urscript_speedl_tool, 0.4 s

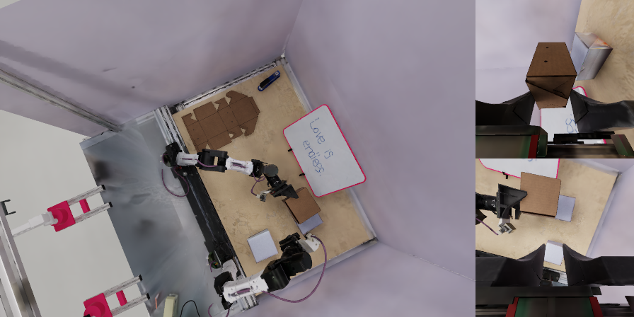R 239 1157 -244, 48 77 42, 66 0 -75, 39. L 274 1322 -66, 55 8 -83, -3 100 7, 75. Camera 1490, 0 100 9, 100 0 0

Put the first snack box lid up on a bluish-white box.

speedl(in_tool([0.000, 0.000, 0.000, 0.00, 0.00, 0.00]), a=5) # right
rq_move(141) # right
speedl(in_tool([-0.026, 0.003, 0.088, 0.03, 0.07, 0.01]), a=5) # left
rq_move(67) # left
